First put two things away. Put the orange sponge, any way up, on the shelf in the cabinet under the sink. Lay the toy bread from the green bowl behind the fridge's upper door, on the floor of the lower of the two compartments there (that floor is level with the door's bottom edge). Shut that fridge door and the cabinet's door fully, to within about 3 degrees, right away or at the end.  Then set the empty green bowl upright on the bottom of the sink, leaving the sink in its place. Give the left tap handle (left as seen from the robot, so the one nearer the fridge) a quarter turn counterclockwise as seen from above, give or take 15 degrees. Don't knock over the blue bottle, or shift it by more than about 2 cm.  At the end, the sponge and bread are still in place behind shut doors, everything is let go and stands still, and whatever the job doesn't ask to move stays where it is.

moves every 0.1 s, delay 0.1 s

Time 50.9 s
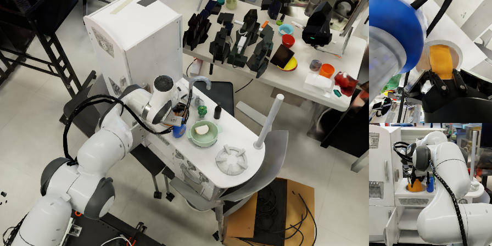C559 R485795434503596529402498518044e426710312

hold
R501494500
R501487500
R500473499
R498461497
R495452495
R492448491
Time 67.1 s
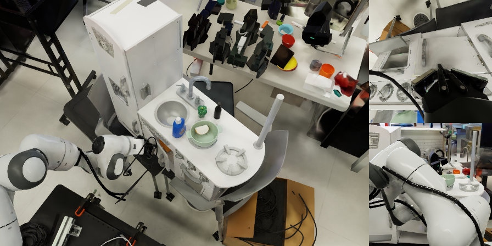C559 R467825404555575537443501582000e378707322

R519496511
R516497509
R514498508
R512498507
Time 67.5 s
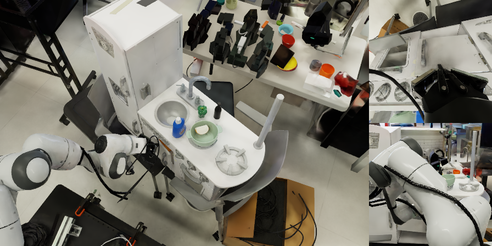C559 R469825405555575538443500582000e380707322

R512498506
R512498506
R512499505
R509500503
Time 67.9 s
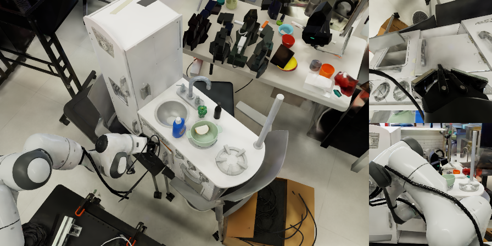C559 R471824406555575538442500582000e381707322

R506502502
R502504501
R500504500
R499503499
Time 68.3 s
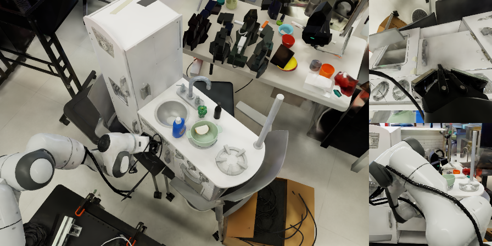C559 R472824407555574538443500582000e382708323

hold
hold
hold
R499498499
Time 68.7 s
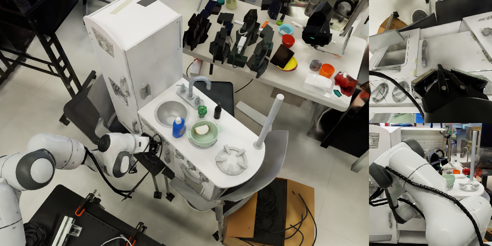C559 R472825407555574538443500582000e382709323

hold
hold
hold
hold
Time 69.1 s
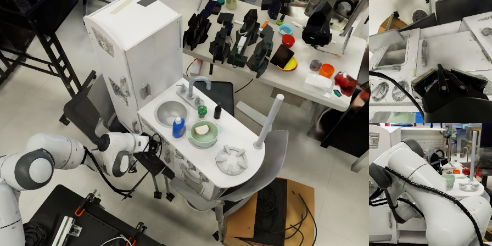C559 R472824407555574538443500582000e381709323

hold
R484487488500499500500
R469474478
R456456483501495500514
R448443490502491500506
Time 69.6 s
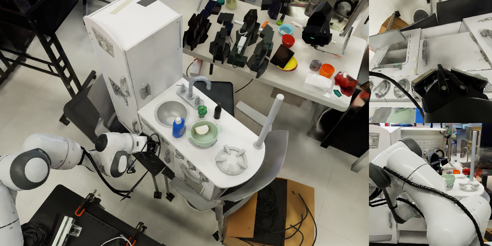C559 R468820405556573538442502581003e377705321

R448434500503487501510
R452432506503484500500
R457431509502482500513
R460431511502482500507
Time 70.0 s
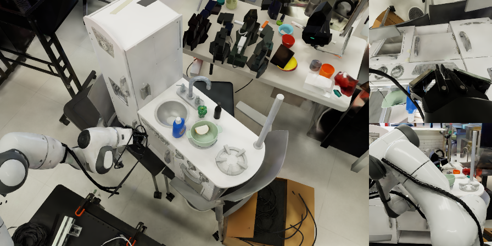C559 R454802410552571547432500574014e371692313

R460432512502481499513
R459433513502481499506
R458434513502481499514
R457435514501481499509
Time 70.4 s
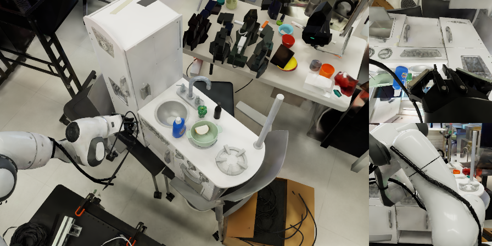C559 R445785416545569557422500563026e372681305

R460435515501481499513
R462434517502482498506
R476437526506484496507
R488441536510486494500
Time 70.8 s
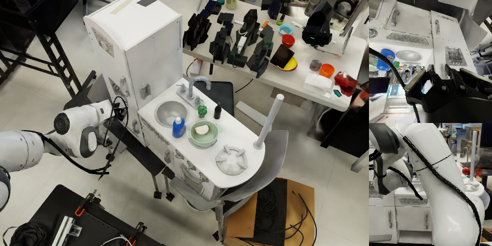C559 R433764424536565567412500547041e375672296

R499463535509490495500
R506481531507493496500
R508494525505495497500
R506499521504496497500
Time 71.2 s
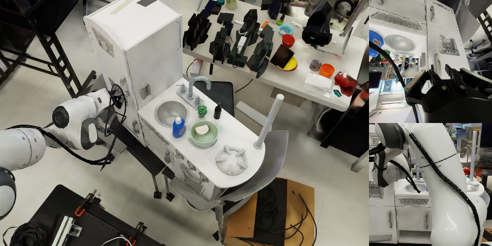C559 R433756431533560573409499542042e379671295

R504500519503497497500
R502500518503497497500
R501500518503497497500
R502500517503497498500
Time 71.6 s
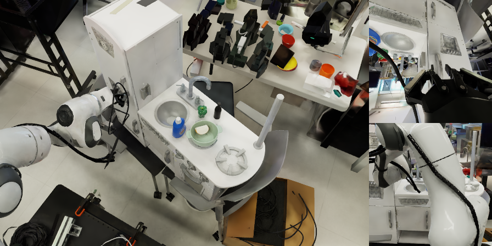C559 R434758434533560573409500541042e381673298

R503500516503497498500
R503499515503498499500
R502497513503498499500
R501495511503498499500
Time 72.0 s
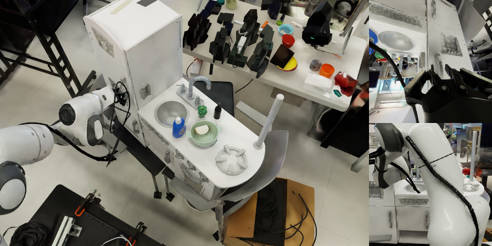C559 R435759436533560573409500541042e381675300

R499495509503498499500
R499495508503498499500
R499495508503498499460
R500495507503498499460
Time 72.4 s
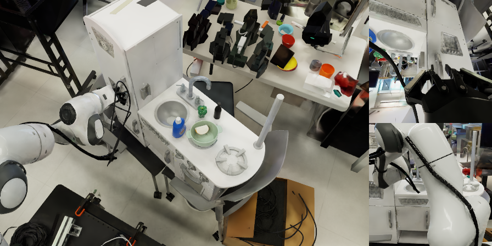C559 R435759437533559574409500540040e382676300

R500497504502498499460
R501498502501499499471
R500499500500499499482
R501499499500499499485
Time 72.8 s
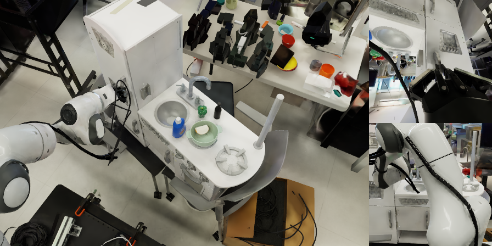C559 R435758439532557575408499539016e383676301

R501499499500499499485
R501499499500499499485
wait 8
R493499495499503499490
R486499490499506499490
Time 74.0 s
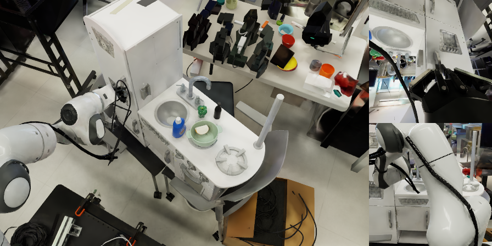C559 R435758439532557575408500539016e380676301

R473500483498512500490
R460500478498516502490
R459500478498515503490
R453500479498516503490
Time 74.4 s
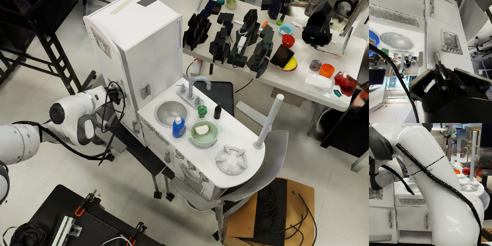C559 R430758436540558571413502549016e368678300

R450500482498517503490
R451499484499516503490
R447499487499517503490
R445499490500517503490
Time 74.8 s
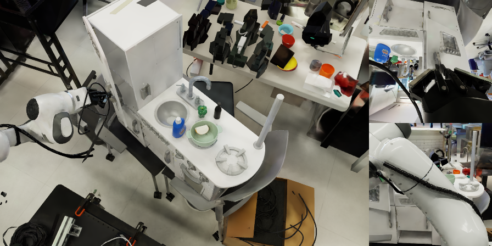C559 R418758430551561561422502563016e345685294

R448499493500517502490
R447499498500518502490
R446500501500518502490
R450500503500517503490
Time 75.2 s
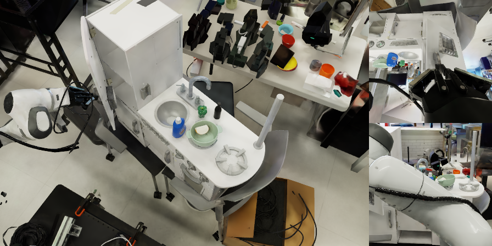C559 R406758428558562552432502574016e332693290

R447500507500517503490
R445500511500518504490
R448500513500516504490
R446500517500516504490
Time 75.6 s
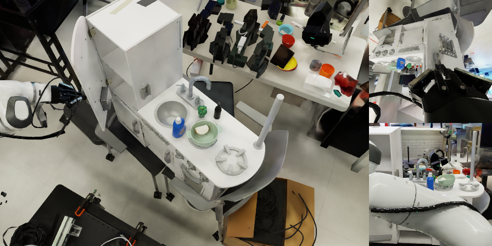C559 R392758429567563539448502586017e325703290

R449500520500516504490
R453500521500516504490
R464500519501511503490
R468500519501509503490
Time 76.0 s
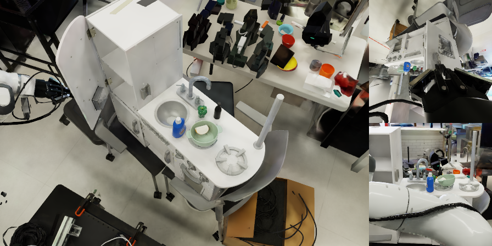C559 R381759432571565528462502593017e325709294

R472500519501508503490
R473500520501507504490
R475500519501506504490
R477500519501505503490
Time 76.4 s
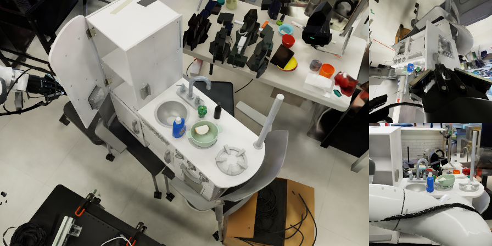C559 R376759435573565521470502595017e329713300

R480500518501504503490
R481500517502503503490
R482500517502502503490
R483500516502502503490
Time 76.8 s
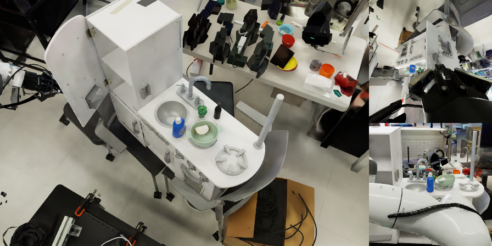C559 R373759437573566518475502597017e332715305

R485500515502502502490
R487500513
R490500512
R491500511
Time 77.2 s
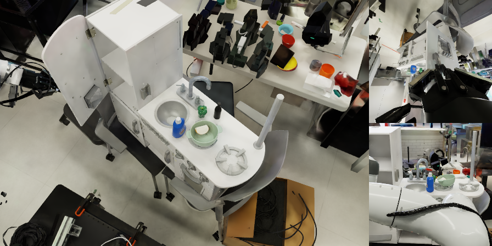C559 R371759438573566515478502597017e335717308

R492500510502498502490
R493500510502498502490
R493500509502498502490
R493500509502498502490
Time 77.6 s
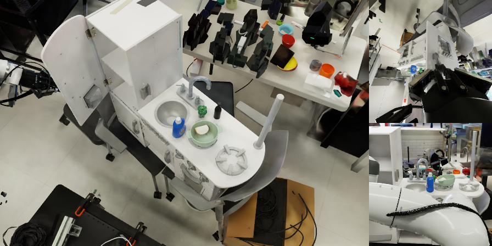C559 R371759438573566515478502597017e336717309

R493500509502498502490
R493500509502498502490
R493500509502498502490
R494500509502498502490
R493500509502498502490
R493500509502498502490
R494500509502498502490
R494500509502498502523
R493500509502498502523
R493500509502498502523
R494498506501499502515
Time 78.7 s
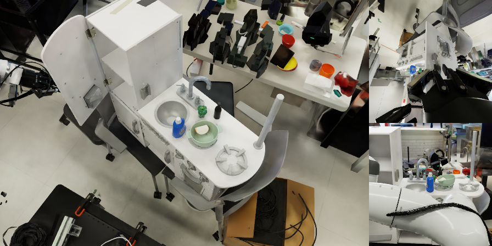C559 R370760440573566517476502597034e337718309

R495495502501500502506
R495495500
R496496498
R497497497
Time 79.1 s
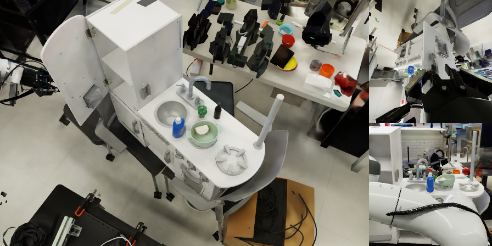C559 R370759441572566518475501597040e338718310

R498498496
R499498496
R499499496
R500500496
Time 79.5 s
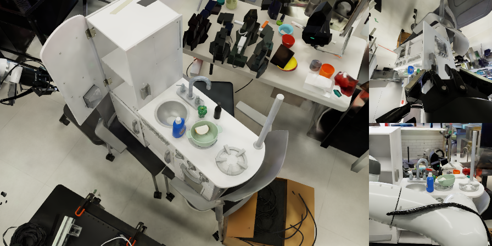C559 R369758442572567519475500597040e338718310

R487490493
R475479490
R475481481498496505500
R482486481498495505500
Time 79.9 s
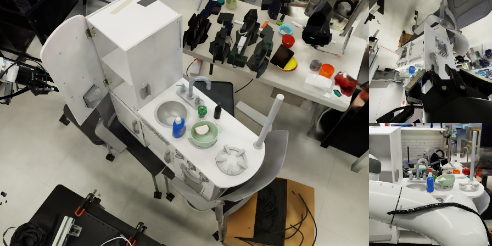C559 R366755440571568518476500597040e337716309

R492495469495492509500
R503506462493488513500
R511516454491485517500
R512517459493488514500
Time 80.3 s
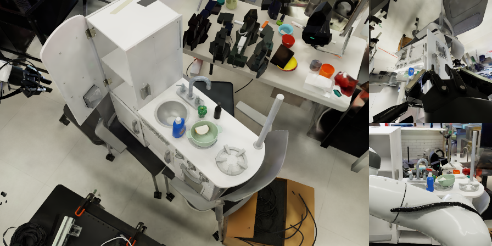C559 R361752434564574520469501595040e333708301

R515520455493487515500
R515522453492485517500
R512519461494487514500
R519517461494487514505
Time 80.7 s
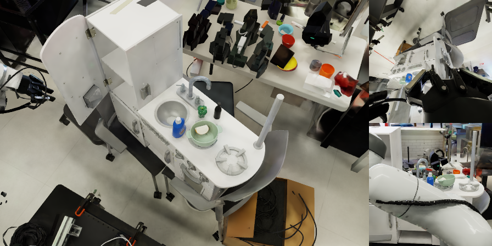C559 R366756423549585521457503590040e331694290

R524516462494486514505
R526516464495486513500
R533513470496487511505
R538510475497488509505
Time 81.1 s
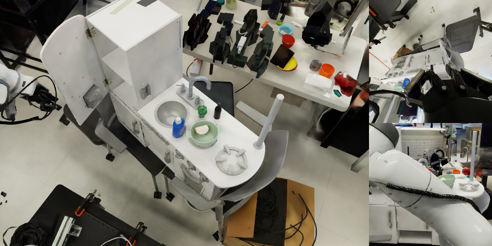C559 R373758415537591520448503585046e336684284

R543508479498489508505
R534507484499492505500
R538505487499492504506
R541504489499492503506
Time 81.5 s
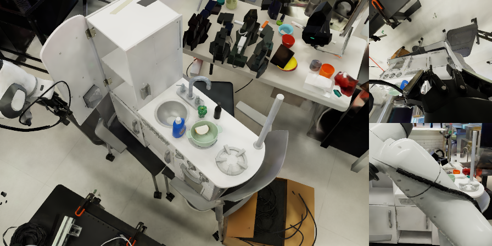C559 R383759412530593520442502582051e342678283

R547504490499491502505
R539505492500493502500
R540505492500493502506
R541505492500492502506
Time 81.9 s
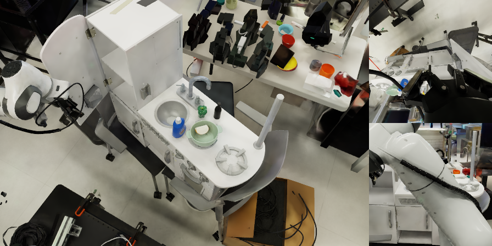C559 R395759410526595519438501578057e348674284

R546506491499491502505
R537506492499493501500
R539505492500493501505
R540505492500492501505
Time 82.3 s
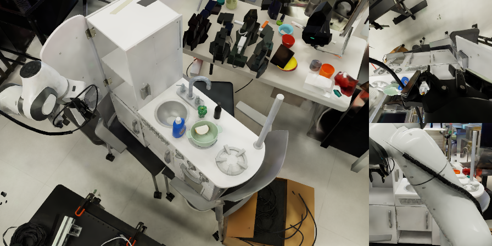C559 R406758409523596519434501575063e355672285

R545506491499491501505
R537507491499493500500
R539506491500493500500
R540505492500493500500
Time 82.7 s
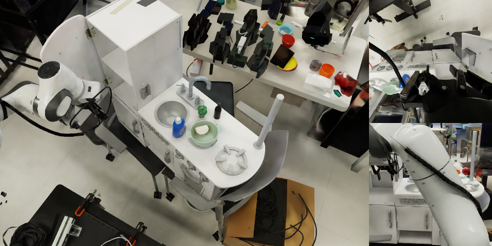C559 R419758407519596519430500571068e362670287

R545505492500493500500
R537505493500494499500
R539503494501494499507
R540503494501494499507
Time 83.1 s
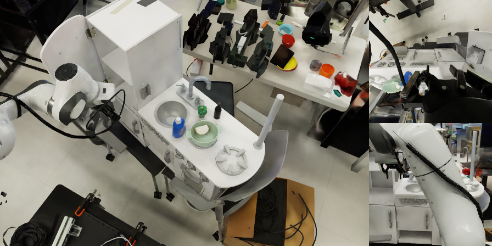C559 R429759405517597519427500569069e367669288

R545504494501494499505
R537504495501495499500
R539504495501495499500
R540504495501495498500
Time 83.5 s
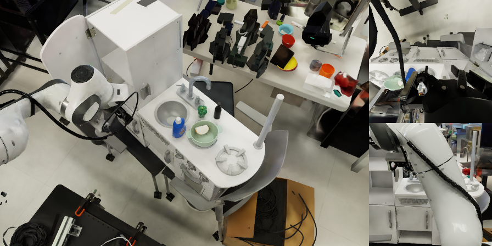C559 R442758403516597519424499565074e373669290

R545505494501495498500
R537505494501496498500
R539506494502497498500
R541506494502497497500
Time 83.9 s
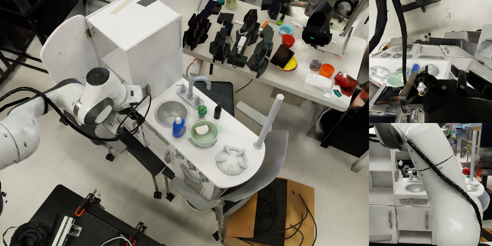C559 R452757401515597521423499563074e377669291

R546506493502496497500
R538507494501497497500
R541507494501497496500
R543507494501497496500
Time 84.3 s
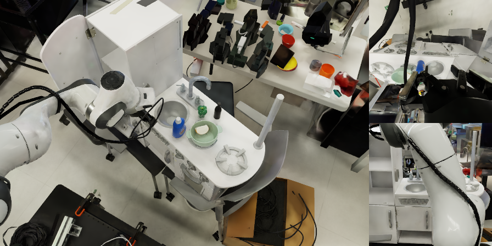C559 R465756399515596523421498562074e383669292

R549508494501496496500
R541510495501497496500
R544511494500497495500
R546511495500497495500
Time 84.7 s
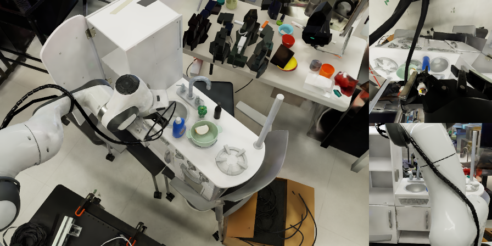C559 R474755397515596525420496560074e387670293

R551511495500497495500
R542512496500498495500
R544513494500498495500
R545513494499497496500
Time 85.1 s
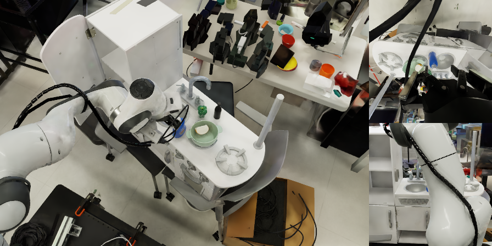C559 R487755395516595528419497559074e393672295

R551513494500497496500
R543513494499498496500
R544515494499498496500
R544517495498497496500
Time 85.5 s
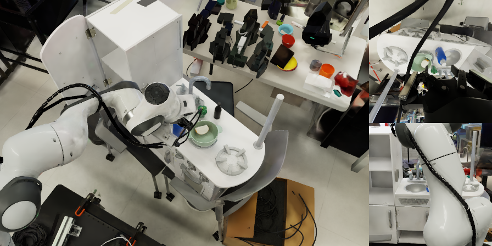C559 R499754393518594530418497557074e399674297

R546518495498497497500
R539519495498497497500
R533525498498498498500
R526529502498498498500
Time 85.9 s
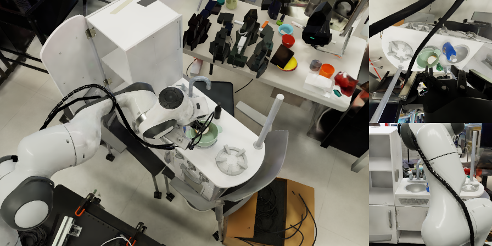C559 R509754392519593532417497556074e404677299

R521531504498498498500
R519531504497498498500
R518528503497498498500
R517526502497499498500
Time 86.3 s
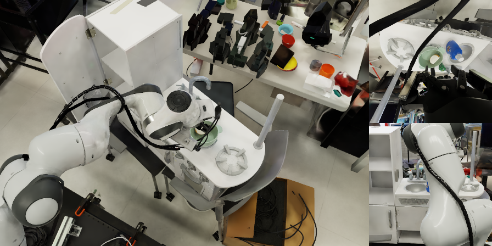C559 R514759394519593533417497555074e407681302

R515524500498499498500
R514523499498499498500
R514523499498499498500
R514523499498499497500
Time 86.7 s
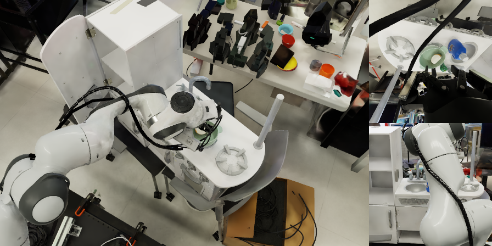C559 R516761395519593533417497555074e410683303

R512521499498499497500
R510519498498499497500
R509517498498499497500
R509516497498499497500
